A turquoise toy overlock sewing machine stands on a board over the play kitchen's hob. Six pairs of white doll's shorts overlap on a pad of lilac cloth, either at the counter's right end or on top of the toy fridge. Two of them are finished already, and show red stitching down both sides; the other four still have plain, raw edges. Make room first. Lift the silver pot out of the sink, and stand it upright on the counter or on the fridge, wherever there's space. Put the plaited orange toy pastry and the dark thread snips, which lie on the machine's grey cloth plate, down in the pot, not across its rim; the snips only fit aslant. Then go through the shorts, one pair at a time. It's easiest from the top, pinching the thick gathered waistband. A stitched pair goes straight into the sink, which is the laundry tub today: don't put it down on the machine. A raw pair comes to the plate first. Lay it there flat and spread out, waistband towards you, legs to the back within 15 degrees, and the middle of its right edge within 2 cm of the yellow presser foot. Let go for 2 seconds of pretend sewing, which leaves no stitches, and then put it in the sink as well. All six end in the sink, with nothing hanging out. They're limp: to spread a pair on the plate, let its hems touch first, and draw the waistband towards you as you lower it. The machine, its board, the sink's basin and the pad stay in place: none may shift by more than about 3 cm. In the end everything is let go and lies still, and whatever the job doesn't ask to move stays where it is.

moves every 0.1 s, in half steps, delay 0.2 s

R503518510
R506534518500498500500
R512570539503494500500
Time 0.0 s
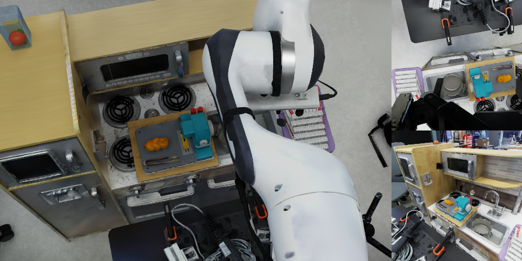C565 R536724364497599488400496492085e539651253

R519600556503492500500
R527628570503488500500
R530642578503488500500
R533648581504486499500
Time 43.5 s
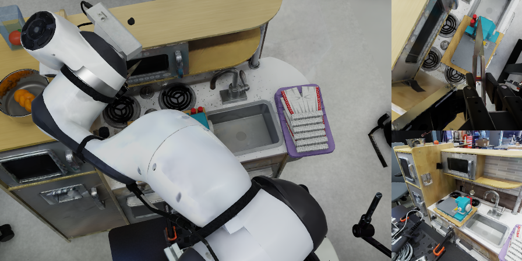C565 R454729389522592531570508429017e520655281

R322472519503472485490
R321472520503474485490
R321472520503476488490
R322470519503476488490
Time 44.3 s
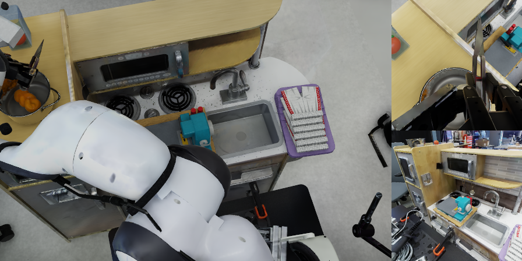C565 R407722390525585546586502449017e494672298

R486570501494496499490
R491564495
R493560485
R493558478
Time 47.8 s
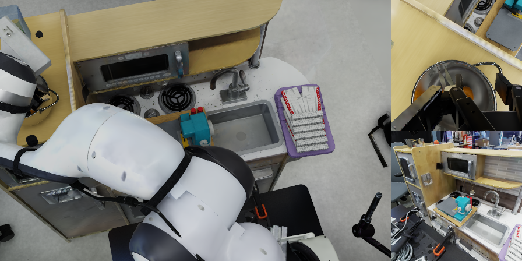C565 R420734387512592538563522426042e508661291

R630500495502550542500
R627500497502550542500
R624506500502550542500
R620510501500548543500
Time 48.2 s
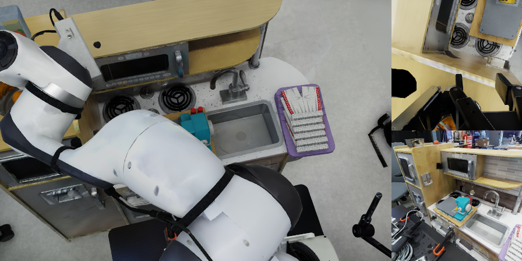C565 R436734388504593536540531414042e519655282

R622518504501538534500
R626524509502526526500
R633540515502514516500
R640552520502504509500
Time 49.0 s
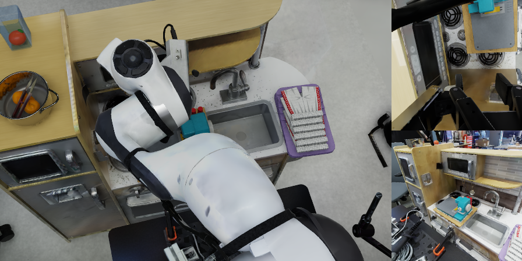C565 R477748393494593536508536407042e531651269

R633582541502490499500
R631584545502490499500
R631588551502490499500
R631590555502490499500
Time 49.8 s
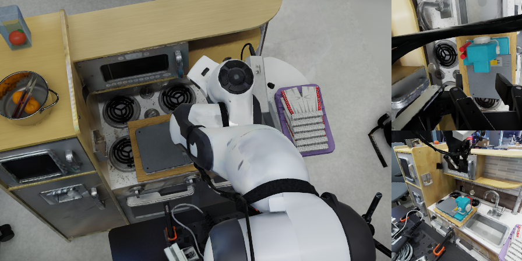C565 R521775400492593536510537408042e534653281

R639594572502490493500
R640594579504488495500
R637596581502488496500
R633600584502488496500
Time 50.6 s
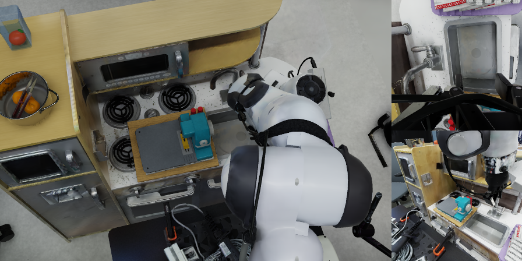C565 R565802409494593535514536408042e543665307

R604620591493492498500e575618603
R590618590482494496500e547624603
R575620586469496496500
R568620584461500495500
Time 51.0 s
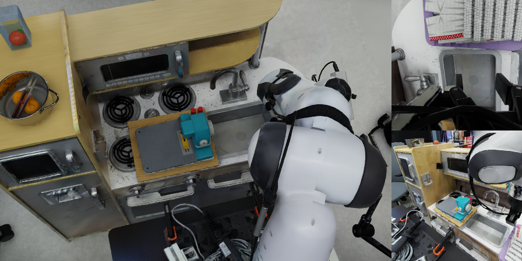C565 R583817415495595532515532407042e552678320

R565620584458500492500
R561622585457500490500
R549608576464498490500
R543592568471496489500
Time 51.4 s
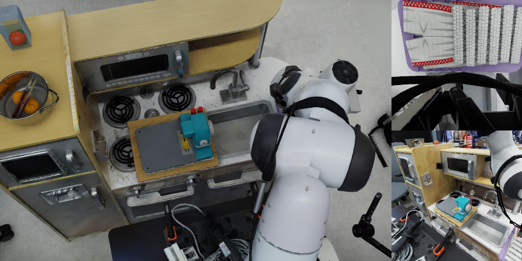C565 R592832421495599513512513402042e555694331

R529564553480494490500
R518536542488492491500
R509518534492492493500
R502506529495492494500
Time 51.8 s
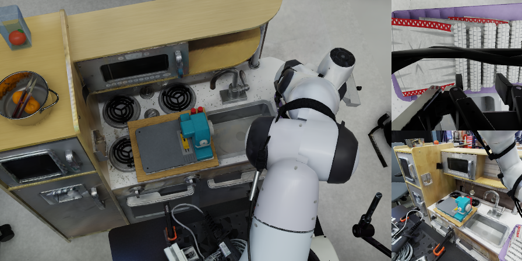C565 R596843426497600502510503401042e554708338

R500502523494492495500
R500502520494492495500
R500502520496494495500
R502500522499496496500
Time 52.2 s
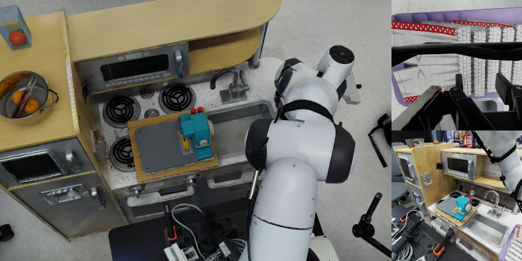C565 R597844426498600500512500401042e554712339

R502496519
R503494510
R504494505
R503496500
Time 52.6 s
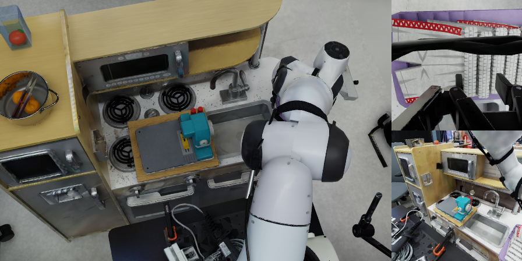C565 R596844429500600499514499401042e553714340

R500498497
R499500496
R498500497
R498500497
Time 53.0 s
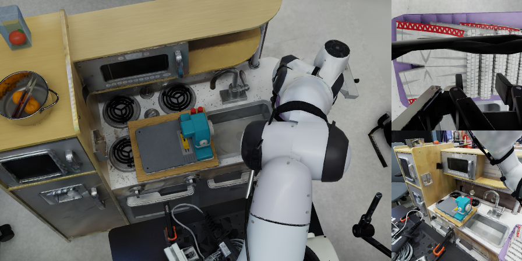C565 R597844429500600499513499401042e553714340

R498500497
R498500497
R498500497
R498500497
R498500497
R496500498
R496498498
R496498498
R496498498
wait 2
R500496500
R500496500
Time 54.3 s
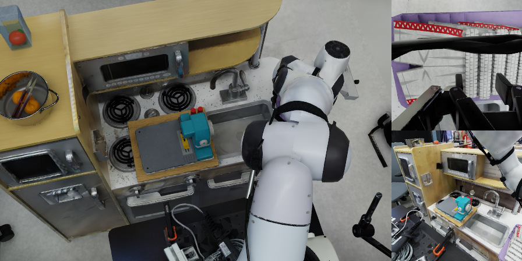C565 R597844429500600499513499401042e553715340

R505512504
R509528508
R512542509
R514556512
R515560516
R513558520
R511544524505496496500
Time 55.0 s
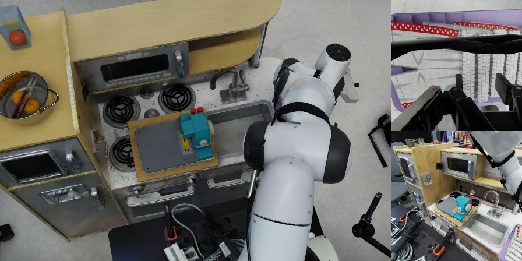C565 R597848427499600498512498401042e554717340

R510532525505496496500
R510522525505496496500
R508516524
R509512521503498498460
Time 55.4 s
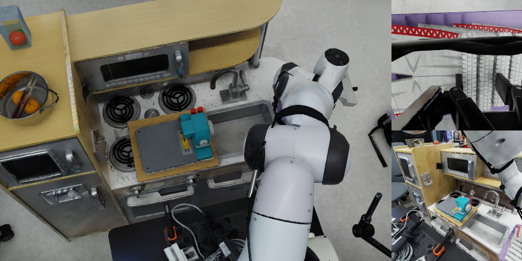C565 R597852428499600498513498401042e555720341

R510510520503498498460
R508510517503498498461
R508508514503498498471
R508508514503498498480
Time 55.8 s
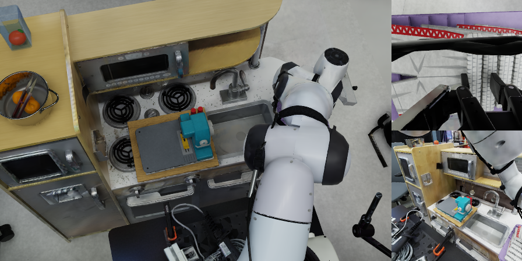C565 R598853429499600499513499401020e555721341

R507508512502498499484
R507508512502498499484
R505508514502498499484
R504508512
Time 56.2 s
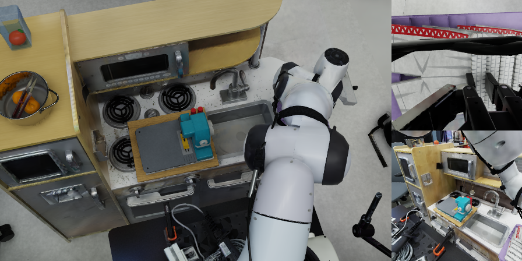C565 R598853429499600499513499401017e555721341

R503508508
R502508503
R502508499
R500508497
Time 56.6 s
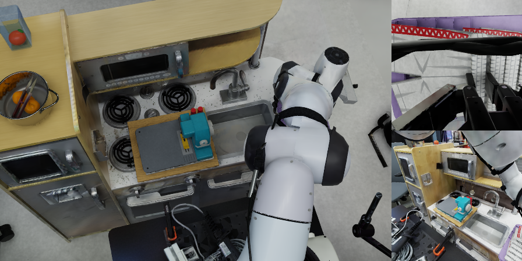C565 R599853431500600500514500401017e555723341

R499506496
R501508494
R499508493
R499508493
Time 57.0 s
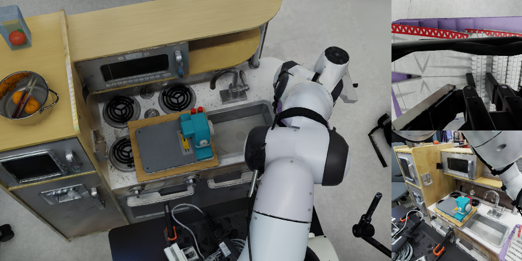C565 R599853431500600501514501401017e556722341

R500486490
R502466486
R501424479
R502380470
R498338458
R489312443
R440328435496498501490
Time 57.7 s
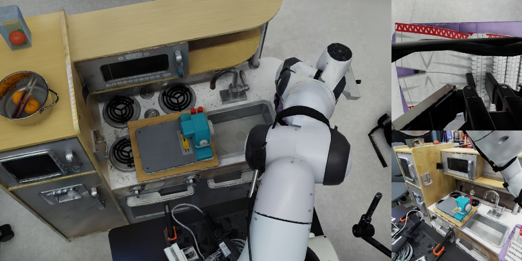C565 R601844433501600503514503401017e555716339

R393354434497496502490
R344410436500494503490
R321454439
R314484447503498500490
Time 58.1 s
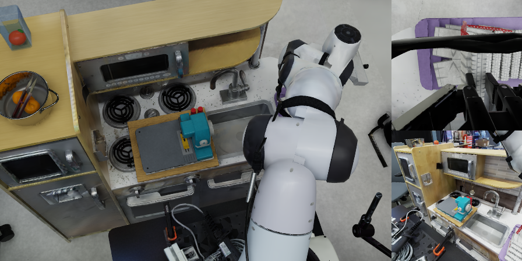C565 R592823432499600504516504401017e550700335

R316498453506500501490e433426463
R323506458507500502490e443440469
R331508459507500502490
R363532464507500499490
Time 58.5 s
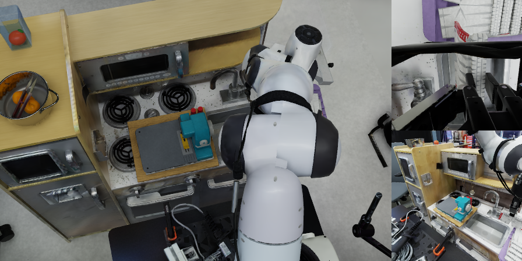C565 R565824431498600507520507402017e539692333

R391556468507498499490
R432586472507500499490
R467612477507500499490
R491626485507502499490
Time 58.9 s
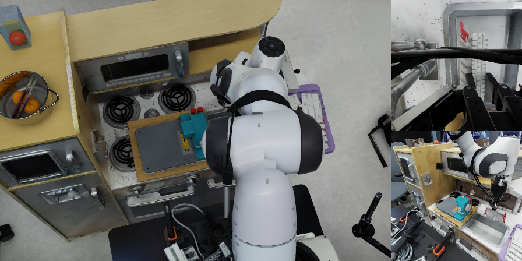C565 R545832430497599511523511403017e534694334

R498632491508502501490
R502620499504500502490
R501610504
R501596507498500501490
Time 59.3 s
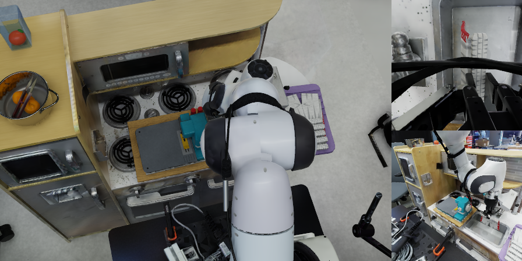C565 R544852427498599513524513404017e534705339

R498588507496502501490
R496580505e509574515
R497576502494502499490e507570512
R499564498493502501490
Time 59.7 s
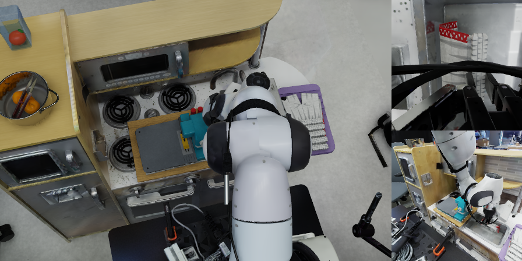C565 R544866427498599512524512404017e535717342

R500554497493502501490
R499532498496502501514
R497514500496502501513
R496500501497504500512
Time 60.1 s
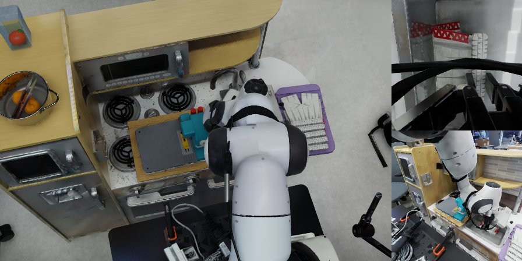C565 R545876426498600510525510404017e536726344

R496492498
R496490495
R495492494
R495492491
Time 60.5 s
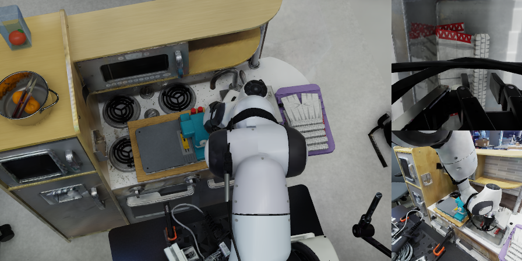C565 R545877427499599510524510404029e536728344

R497492492
R498492494
R496490495
R496492495
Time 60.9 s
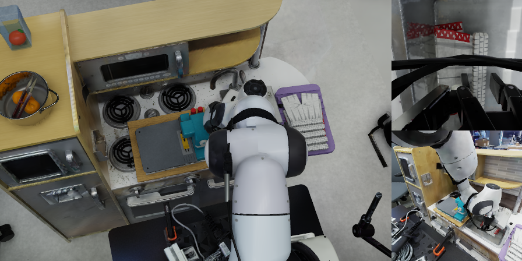C565 R544877427499600509523509403029e536728344

R498494494
R499496493
R501498492
R501498492
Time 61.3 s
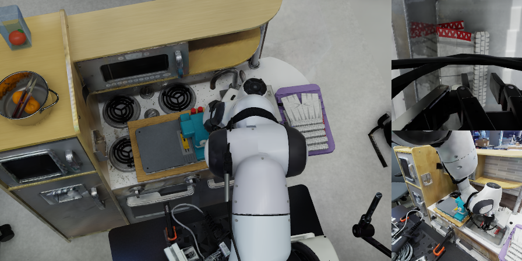C565 R544876427498600509523509403029e536727344

R502498496
hold
hold
hold
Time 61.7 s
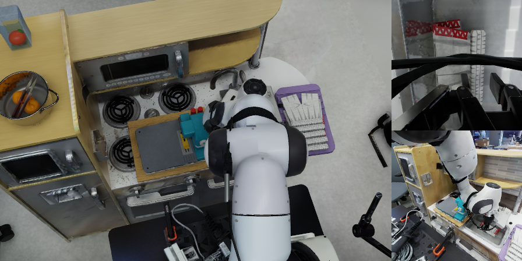C565 R544876426498600508523508403029e536727344

hold
R501484502
R501466502
R508430501498502501513
R516398501496504501513
R528368496492508499510
